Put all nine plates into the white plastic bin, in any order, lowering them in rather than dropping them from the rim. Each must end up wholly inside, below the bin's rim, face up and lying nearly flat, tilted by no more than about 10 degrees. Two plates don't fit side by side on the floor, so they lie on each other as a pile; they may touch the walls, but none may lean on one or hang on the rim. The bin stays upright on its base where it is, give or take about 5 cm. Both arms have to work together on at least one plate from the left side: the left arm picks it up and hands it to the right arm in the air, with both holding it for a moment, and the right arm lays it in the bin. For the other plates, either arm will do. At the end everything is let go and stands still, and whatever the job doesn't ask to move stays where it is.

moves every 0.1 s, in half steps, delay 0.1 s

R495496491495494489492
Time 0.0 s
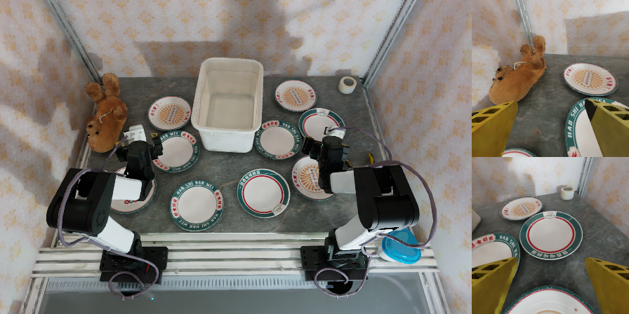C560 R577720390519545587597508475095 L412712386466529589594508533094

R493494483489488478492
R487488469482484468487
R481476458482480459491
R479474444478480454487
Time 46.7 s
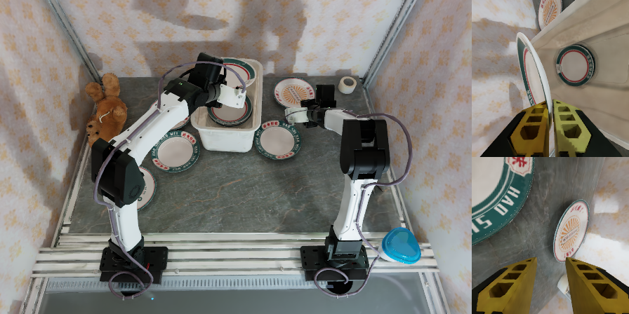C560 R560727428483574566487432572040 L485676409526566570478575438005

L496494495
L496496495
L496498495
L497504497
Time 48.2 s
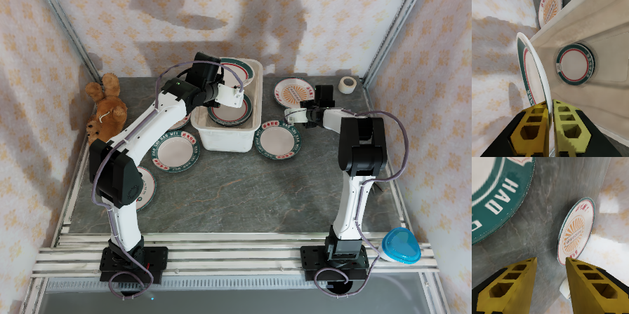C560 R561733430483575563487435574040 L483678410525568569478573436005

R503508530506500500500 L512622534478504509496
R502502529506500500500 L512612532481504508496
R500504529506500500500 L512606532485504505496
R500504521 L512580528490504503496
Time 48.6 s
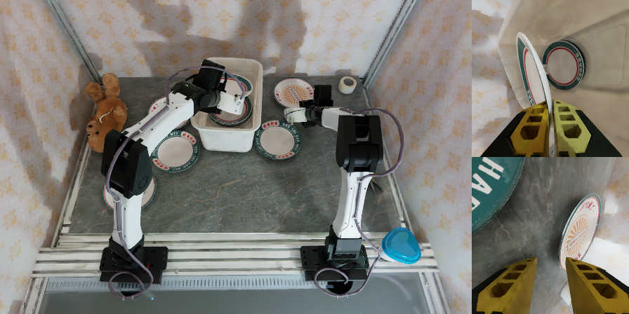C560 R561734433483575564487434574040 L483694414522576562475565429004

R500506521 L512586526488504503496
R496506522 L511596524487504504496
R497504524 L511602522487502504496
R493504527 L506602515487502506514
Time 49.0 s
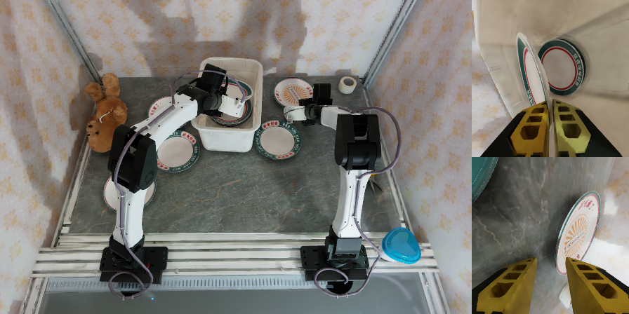C560 R561735436483574565487433573040 L484704417522578559474563427004

R490506530 L507592508491502505500
R487508535 L505578503489502505510
R484512532 L500588494479502508500
R486518523496500499490 L499602490470502513505
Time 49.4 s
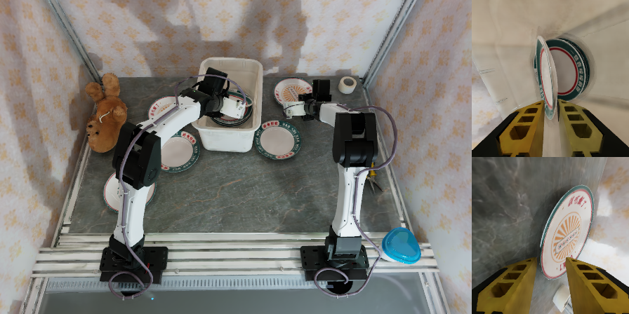C560 R561733443483572568487430571040 L485706419523576561475565428017

R486524517494500500490 L499616490463502515505
R485524513496500499479 L494628485459502516506
R484522511498500501485 L488634472457502517500
R485520506498500501477 L482612466465500515517
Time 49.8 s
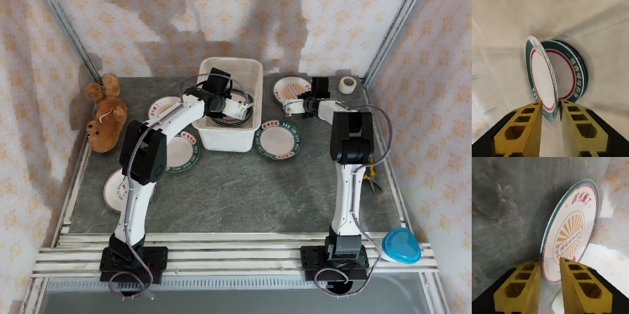C560 R561737445483573566487432572016 L486714420522581554473558424025

R485516505500500500484 L482586466470500513515
R487504504500502500491 L484538467489500505508
R487502498498500501492 L486508467504500501500
R486474494496500501493 L489472476512496499500
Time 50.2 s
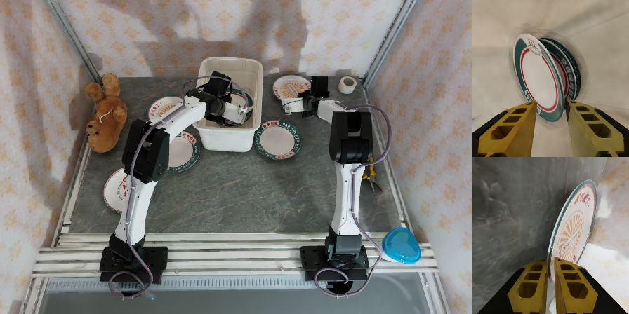C560 R561735447483572568487430571008 L485719418521583552472556422039

R487446491 L499422498521490494500
R486414458492500500493 L499406504519484494500
R486388425487500500494 L488424493508478498500
R487364400485502500495 L478444475499472502500
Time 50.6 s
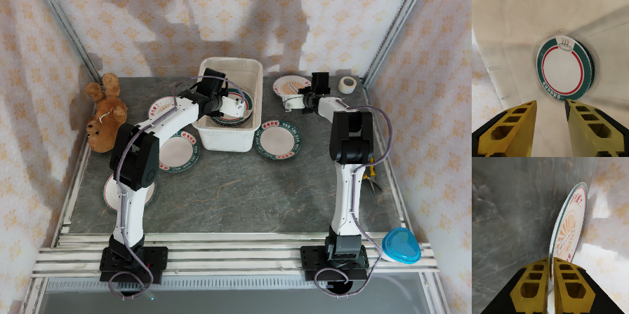C560 R560728445483573566487432572005 L484700421524570567480571433039

R487352393488504501500 L472450460493468504500
R486366437 L472484456486474508500
R483358463511504503496 L468498447482474509500
R481364477514506504496 L464510440480474510500
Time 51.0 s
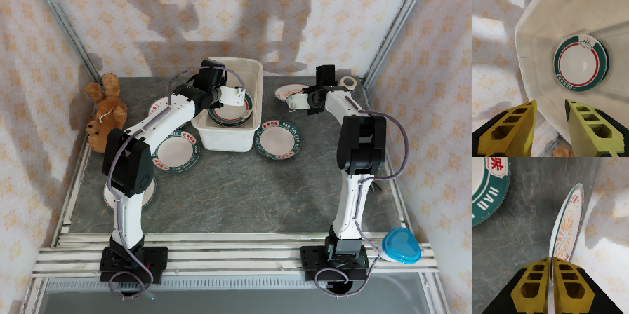C560 R560716432484580558487440579005 L483687420520564574491577437039

R479362473512508505496 L456514429476472511500
R483368484516508504496 L462526436476478511500
R478342496523510506496 L457538425475476514500
R483354507526508505496 L463562438471480515500
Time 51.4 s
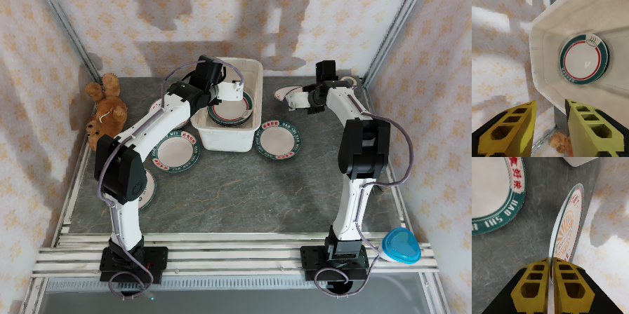C560 R558711427485584552488446583005 L480677415515561578499579438039

R479344506526510505496 L458566427470478517500
R475338499524510505496 L454556422471474515500
R479354498523508506496 L458556429472478517500
R472346498525508507496 L453550418473474514500
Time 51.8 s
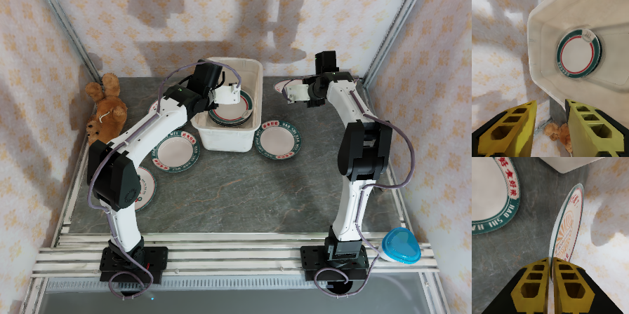C560 R556701427486583553490445583005 L476677408509563577505577436039

R467344495523510506496 L448552407473470514500
R474360495523510506496 L450562417472474517500
R468360497523510506496 L450558417473474516500
R465378494521510506496 L445562414474470518500
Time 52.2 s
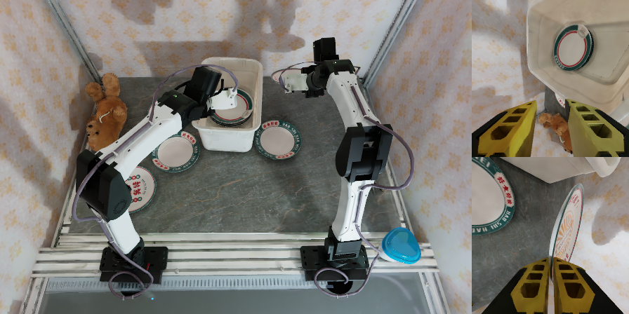C560 R552689427486582556492443582005 L473674400503564577513576436039

R457378490518510505496 L436570396472466519500
R449380496518510505496 L433568386472464519500
R460406499516508506496 L441562411474470518500
R458430500514508506496 L437564414476468517500
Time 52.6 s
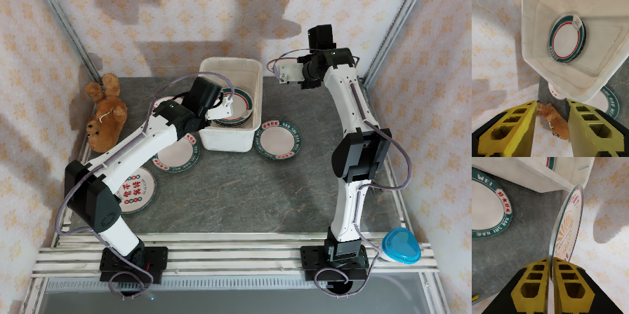C560 R545674426486579560493439579005 L468676388495566575521574436039

R457454496509510503496 L434572409477466519500
R451454496509510503496 L429580392473464522500
R455446503514510504496 L437568408475470522500
R448444501518508505496 L434564411477468521500
